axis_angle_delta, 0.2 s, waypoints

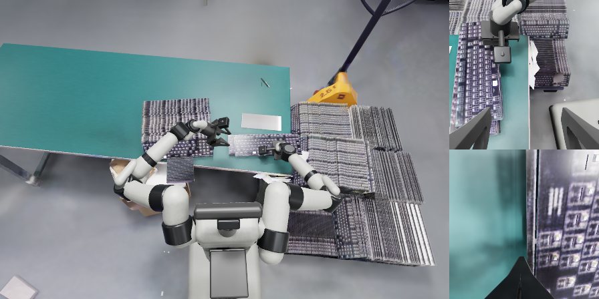R 471 -294 29, 17 1 -99, 99 1 17, 0. L 422 -21 290, -10 -80 -59, -99 12 0, 58. Camera -192 25 1299, 48 -3 -87, -3 -100 1

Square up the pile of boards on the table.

right position: 1.5 0.2 2.6; rotation: -0.26 -0.96 0.07 1.3; gripper: 0.0
left position: 0.0 0.0 0.0; gripper: 5.9
